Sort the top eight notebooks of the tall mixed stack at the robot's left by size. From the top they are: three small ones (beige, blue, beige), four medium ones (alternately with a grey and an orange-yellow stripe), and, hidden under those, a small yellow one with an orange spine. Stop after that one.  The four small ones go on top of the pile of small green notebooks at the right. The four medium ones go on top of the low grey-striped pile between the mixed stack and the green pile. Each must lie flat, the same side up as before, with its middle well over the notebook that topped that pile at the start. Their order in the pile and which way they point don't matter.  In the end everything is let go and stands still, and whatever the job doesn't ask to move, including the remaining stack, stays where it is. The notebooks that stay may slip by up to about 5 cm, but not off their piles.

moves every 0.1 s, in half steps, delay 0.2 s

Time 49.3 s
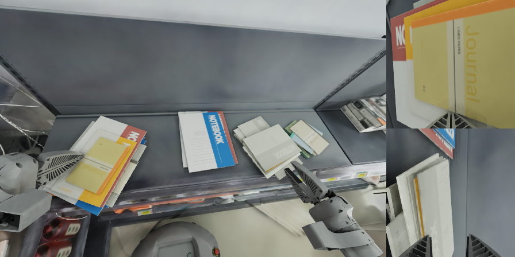C557 R603614295475524594495403523035e647536153 L438613295523571567475571434000e402535155 E500539

R462446457498498500500 L511502494
R448452459500494500500 L509502493
R430472470500488502500 L509502493
R416488480500484502500 L511502494
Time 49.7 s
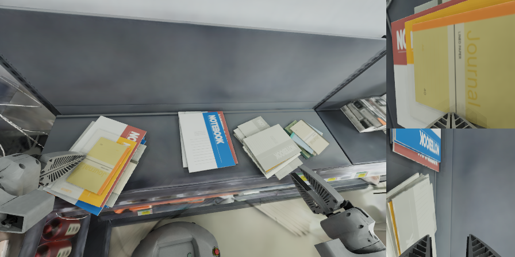C557 R595600286473523593495403523035e647527145 L440613295523570567475571434000e402536155 E500539

R403498486502480500500 L511502496
R400498490504478501500 L511502496
R399496496504478501495 L511502494
R399494496506478501495e506528539 L511502494
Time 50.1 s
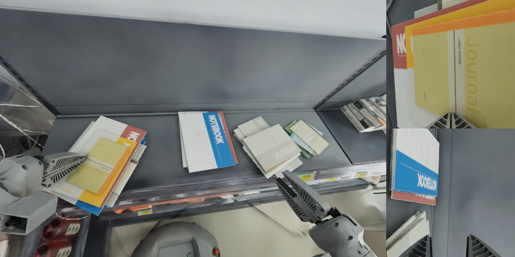C557 R578598281462523589493403522035e648526147 L441613294522571567475571434000e402536154 E500539

R399494496506478501495e502532539 L511502494
R401494500506478503500 L511502494
R399494500506478503500 L511504494
R401494500506478501500 L511504494
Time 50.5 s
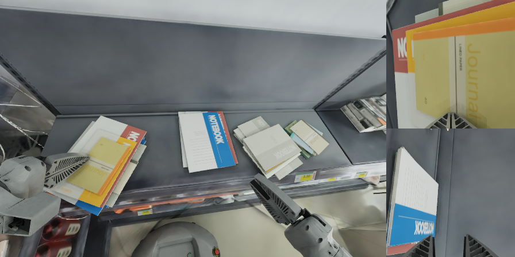C557 R558599278448521583491402519029e649531155 L443613294522570567475571434000e402536154 E500539

R404492505508482501500e481560519 L511502494
R404490507508484501500e471572505 L511502494
R405490511508486503500 L511504494
R405492509508486503500 L511504494
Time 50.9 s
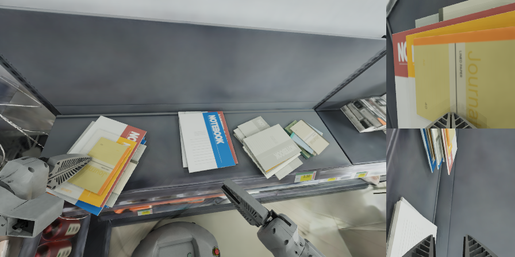C557 R540602275437519575489402516028e648538162 L444613294522570567475571434000e402537154 E500539

R405494509507488505500 L511502494
R405496509507490505500 L511502494
R406500507505490505500 L511502494
R406502505505492505500 L511502494
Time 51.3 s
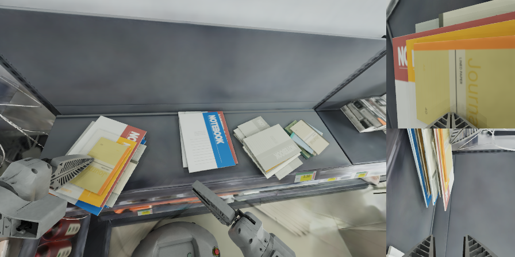C557 R520603273429516568489401512028e641553164 L446613293522570567475571434000e403537154 E500539

R406504505505492505500 L511504494
R404506503505492505500 L511504494
R412504504505494505500 L511502494
R422504504503494505500 L511502494
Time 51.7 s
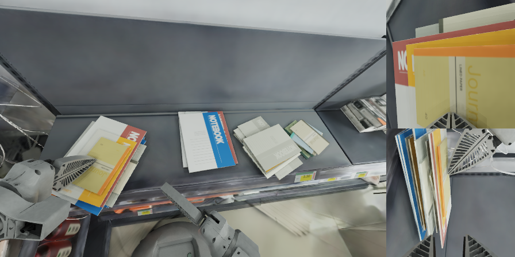C557 R498606271423512563491401509028e627567166 L448613293522570567475571434000e403538153 E500539

R443502503501496504500 L509498493
R457502503502496502500 L507494495
R477500502 L503478496
R493498503 L503464494
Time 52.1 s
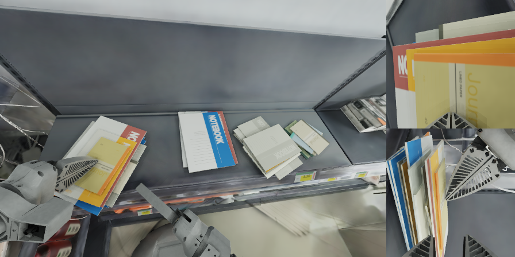C557 R484607271420509559493400506028e618575168 L449613292522571567475571434000e403538153 E500539

L497460481
L491464468
L491474456
L490480452
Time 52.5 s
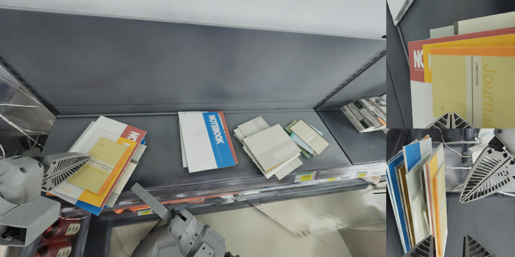C557 R482607271420509559494400506028e616576169 L447604291522570568475571435000e403536150 E500539

L493486456
L496490461
L502496476
L508504487
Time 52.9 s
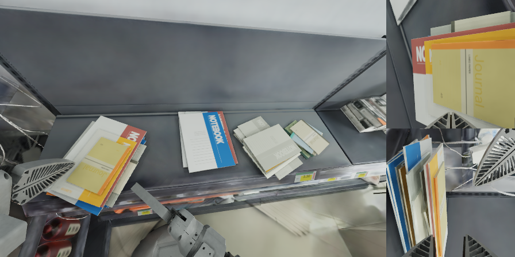C557 R482607271420509559493400506028e616576169 L443599284522570568475571434000e404534142 E500539

L509504493
L507502495
L507502495
L507502495
L505502497
hold
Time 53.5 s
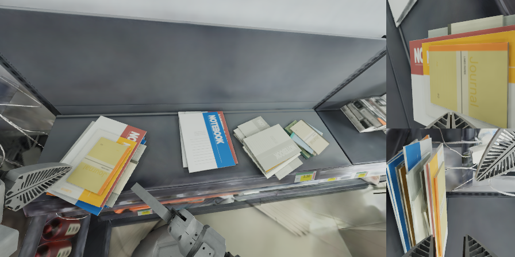C557 R482607271420509559493400506028e616576169 L443598282522571567475571434000e405534140 E500539

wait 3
L496510512
L492522525
L481522540
L476522545
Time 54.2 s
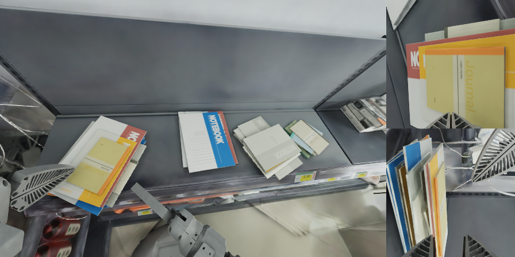C557 R482607271420509559493400506028e616576169 L444600282523571566475570434000e404534141 E500539

L476524547
L474522546
L474518544
L477516541
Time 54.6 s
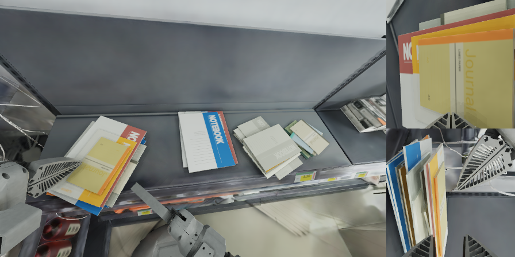C557 R482607271420509559493400506028e616576169 L442607288524571566475570433000e402534149 E500539

L483508528
L487502516
L492504509
L495504505
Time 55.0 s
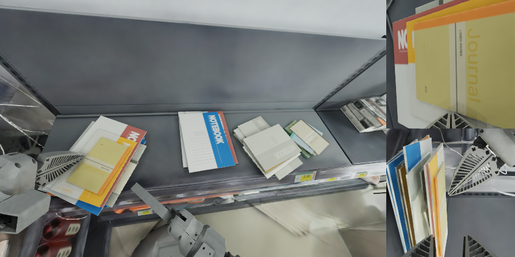C557 R482607271420509559493400506028e616576169 L439612295523571566475570433000e402534155 E500539

L495502505
L493504505
L493502503
L494502501
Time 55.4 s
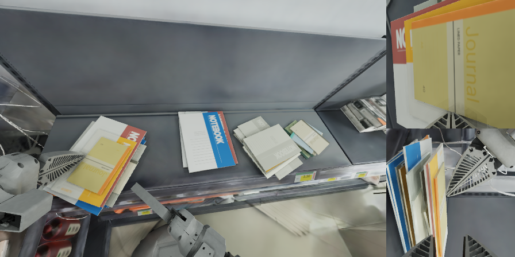C557 R482607271420509559493400506028e616576169 L439613295523571567475571434000e402535155 E500539

L494502501
L494502501
L494502501
L496502501
L496502501
hold
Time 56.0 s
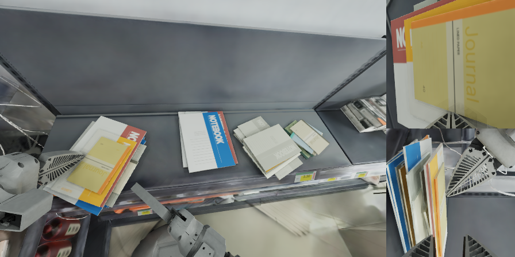C557 R482607271420509559493400506028e616576169 L439613296523571567475571434000e402535155 E500539

hold
L500502498
L504502499
L507502497
L509502495
L511502496
L511502494
L513502494
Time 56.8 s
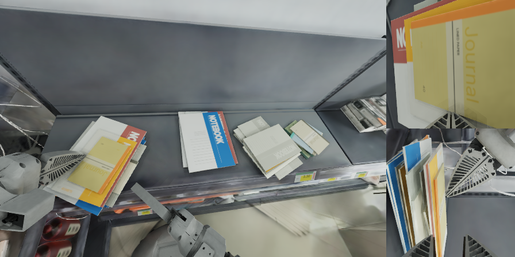C557 R482607271420509559493400506028e616576169 L439614296522570567475571434000e402535155 E500539

L513502494
L511502494
L511504494
L511504494
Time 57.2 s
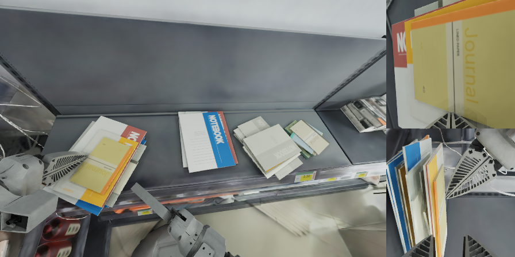C557 R482607271420509559493400506028e616576169 L441614295522570567475571434000e402536155 E500539

L513502494
L513502494
L513502494
L513504494
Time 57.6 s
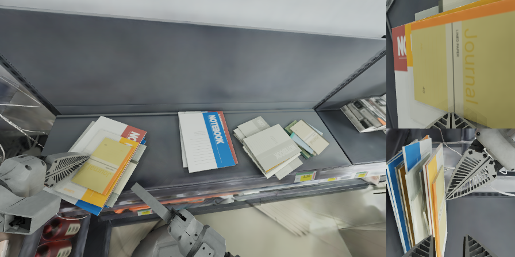C557 R482607271420509559493400506028e616576169 L443613295522570567475571434000e402536155 E500539

L513504494
L513502494
L513502494
L511502494
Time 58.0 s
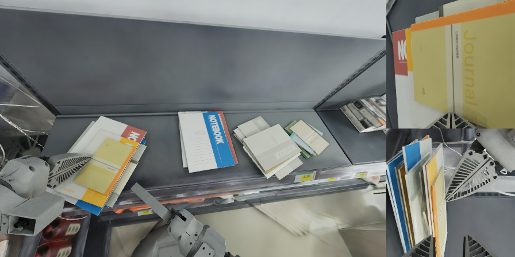C557 R482607271420509559493400506028e616576169 L444614294522570568475571434000e402536155 E500539

L511502494
L511504494
L513504494
L513502494
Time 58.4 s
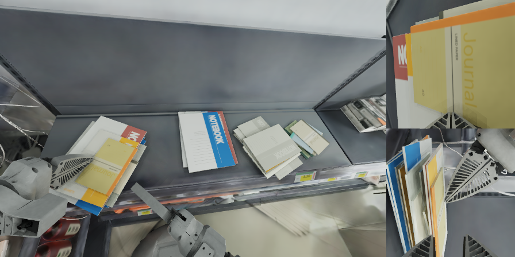C557 R482607271420509559493400506028e616576169 L446614294522570567475571434000e402537154 E500539

L513502494
L513502494
L513502494
L511502494
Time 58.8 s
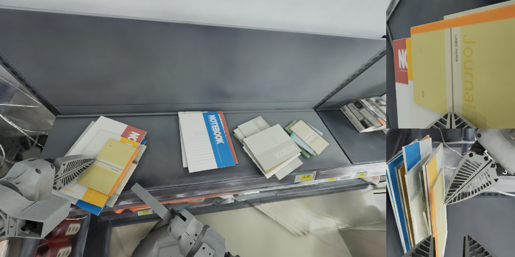C557 R482607271420509559493400506028e616576169 L447614293522570567475571434000e403537154 E500539

L511502494
L511500494
L509496495
L505478497
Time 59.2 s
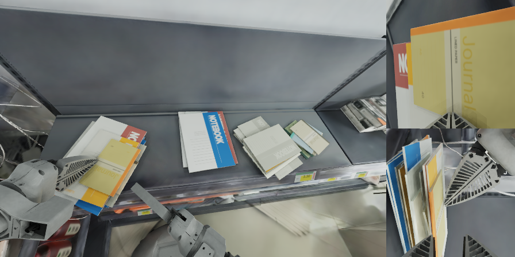C557 R482607271420509559493400506028e616576169 L449614293522570567475571434000e403537154 E500539

L503462496
L496456487
L488460474
L488468460
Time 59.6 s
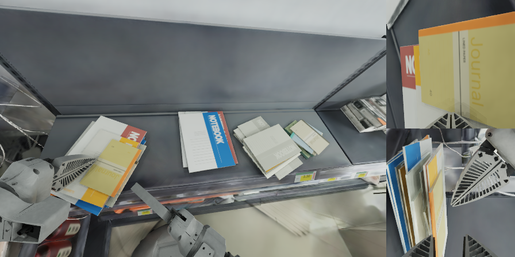C557 R482607271420509559493400506028e616576169 L449608292522571567475571434000e403536152 E500539

L489474454
L493480458
L496484465
L501492480
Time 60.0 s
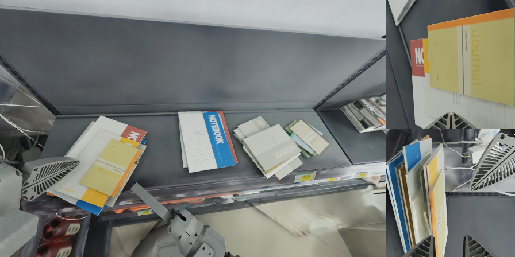C557 R482607271420509559493400506028e616576169 L444600286522570568475571434000e403534145 E500539

L506500491
L507498497
L506496499
L504496501
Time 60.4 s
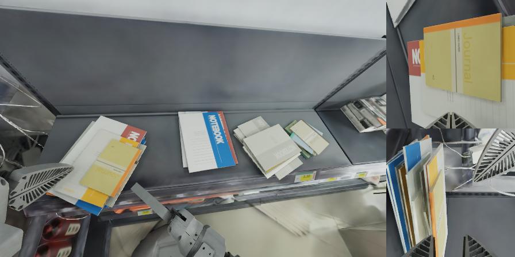C557 R482607271420509559493400506028e616576169 L443600282522571567475570434000e404534141 E500539

L504496501
L504496501
hold
hold
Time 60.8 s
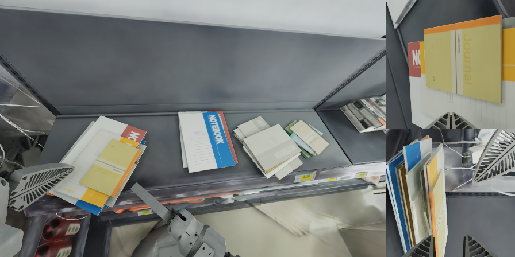C557 R482607271420509559493400506028e616576169 L444599282522571567475571434000e404534141 E500539

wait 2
R494506513500494500500
R488512524500486500500
R486516536500480498500
R487516542500478498500
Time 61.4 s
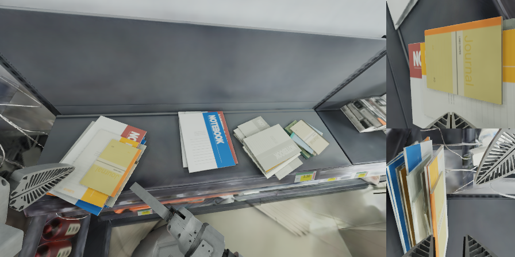C557 R480608272418509556493400506028e615576172 L444599282523571567475571434000e404534141 E500539

R487510542500482498500
R485508540502484498500
R481506527500490500500
R481500519500494500500
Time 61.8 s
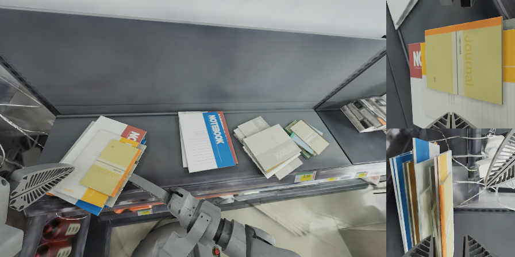C557 R478611277412510546492401506028e615578184 L444599282523571567475571434000e404534141 E500539

R480498511
R482500509
R483502507
R483502507
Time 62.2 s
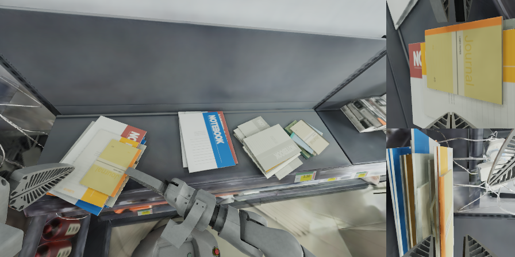C557 R474612282409510541491401505028e611579191 L444599282523571567475571434000e404534141 E500539

R483502507
R483502505
R491504503500500500472
R498504500500500500472
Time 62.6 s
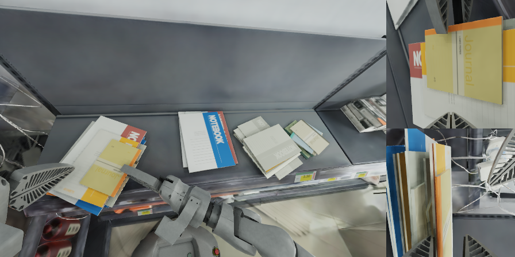C557 R470612284409510541491401505028e608580193 L444599282523571567475571434000e404534141 E500539

R500504500500500500492
R500502498
hold
hold
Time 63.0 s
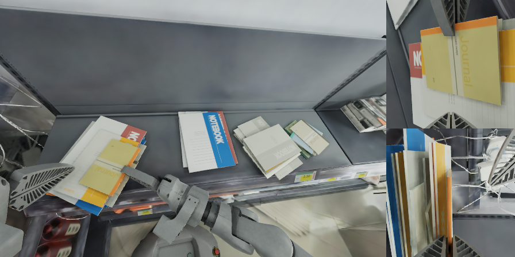C557 R470612284409510541491401505003e607580193 L444599282523571567475571434000e404534141 E500539

R500490498
R502476498
R524468490502508502498
R547468483503514507498
R555478473503516507498
R559480473503516507498
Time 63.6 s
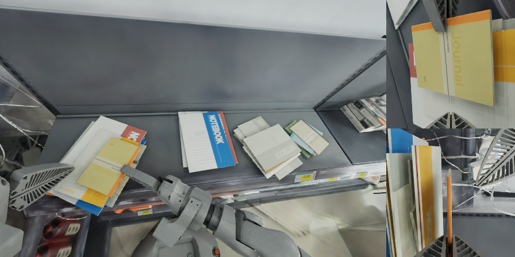C557 R472607282410508543493400504003e610579190 L444599282523571567475571434000e404534141 E500539

R548484477501514504498
R537490482500510502498
R522494491
R510498500
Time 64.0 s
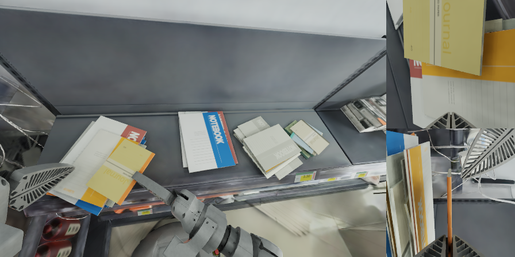C557 R481603277415504552497400503003e616577179 L444599282523571567475571434000e404534141 E500539

R505496505
R505496507
R505498507
R505498505
R504498503
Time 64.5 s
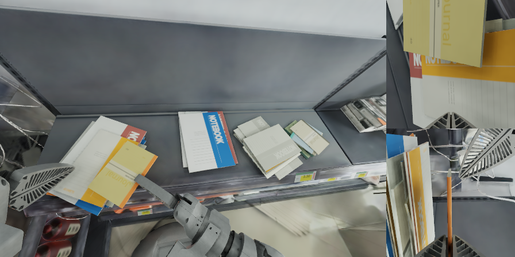C557 R482602276415504553498400503003e618576177 L444599282523571567475571434000e404534141 E500539

hold
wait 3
R525498508500504500498
R548496514500506500498
R574498518500510500498
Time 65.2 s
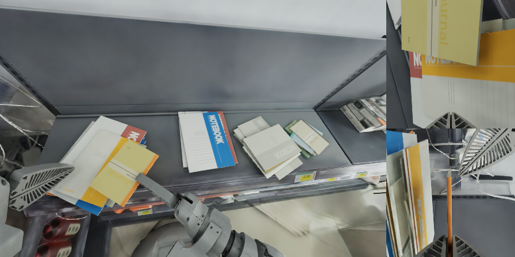C557 R484602277416503554497400502003e619575177 L444599282523571567475571434000e404534141 E500539

R592498521498512500498
R610500522496514499498
R622500524498514500498
R626502525498514500498
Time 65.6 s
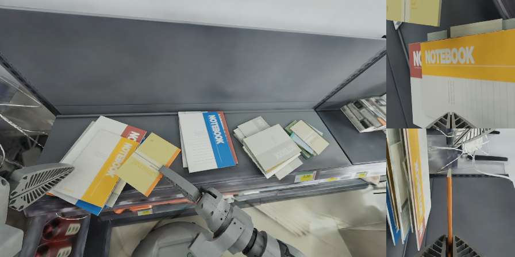C557 R497600282419503559498400501003e625571175 L444599282523571567475571434000e404534141 E500539

R628504525496516499498
R626504523496516499498
R626506523496516499498
R628508525496516497498
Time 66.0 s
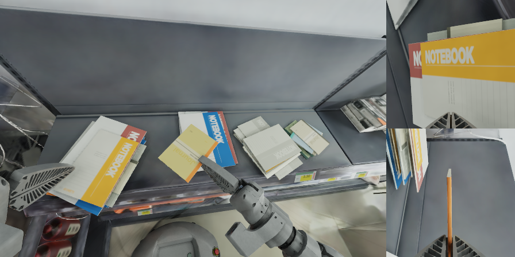C557 R526596290428502569499400501003e638559172 L444599282523571567475571434000e404534141 E500539

R630510525496516497498
R630512523494514499498
R628514523494514499498
R626516521492514497498e508476475
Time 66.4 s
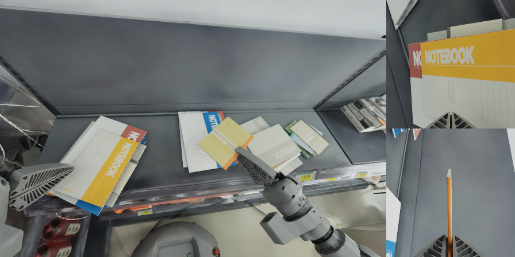C557 R552594298436501577499400501003e645547170 L444599282523571567475571434000e404534141 E500539

R628518523492514499498e501490470
R632526522490514500498
R632518526492514499498
R629514527492514499498
